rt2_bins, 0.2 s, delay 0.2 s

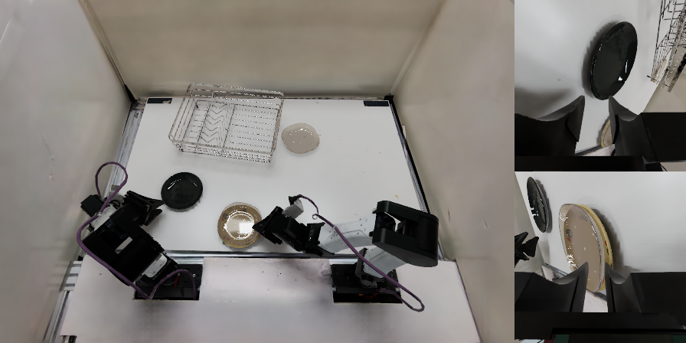R 150 23 39, 60 52 -61, -19 -64 -74, 20. L 220 369 51, 71 -28 -65, 52 -41 75, 35. Camera -172 21 943, 51 1 -86, 0 -100 -1

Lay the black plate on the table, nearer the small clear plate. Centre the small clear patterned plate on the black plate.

0 136 115 151 129 129 128 153 128 128 128 128 128 128 149
